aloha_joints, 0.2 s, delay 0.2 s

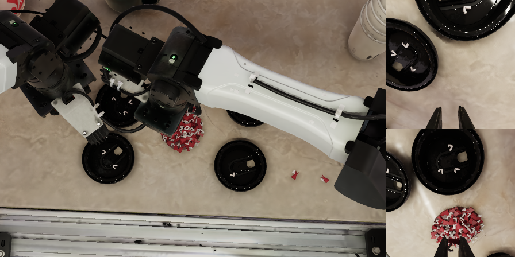R joints 62 136 125 -71 -1 -1, 228 42 75, 5 13 -99, 89 -45 -2, 13. L joints -38 101 69 -54 0 106, 261 198 58, 6 -5 -100, -59 80 -7, 20. Camera 1 6 860, 24 -2 -97, -1 -100 1
[-0.658, 1.764, 1.208, -0.936, -0.001, 1.844, 0.21, 1.085, 2.371, 2.184, -1.240, -0.017, -0.009, 0.14]

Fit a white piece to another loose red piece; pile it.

[-0.655, 1.767, 1.208, -0.954, -0.001, 1.854, 0.21, 1.095, 2.440, 2.178, -1.304, 0.001, -0.001, 0.11]
